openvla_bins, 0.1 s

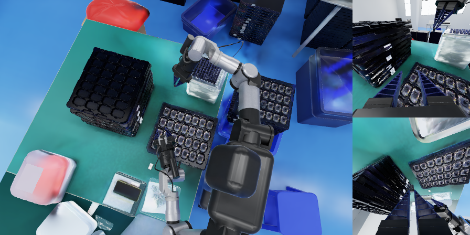R -2 -191 1216, -34 44 83, 74 68 -6, 13. L -84 70 1218, -21 -83 52, 98 -21 6, 46. Camera 1381, -1 -28 -96

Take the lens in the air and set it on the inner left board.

121 138 127 129 126 116 16 128 128 128 128 128 128 113
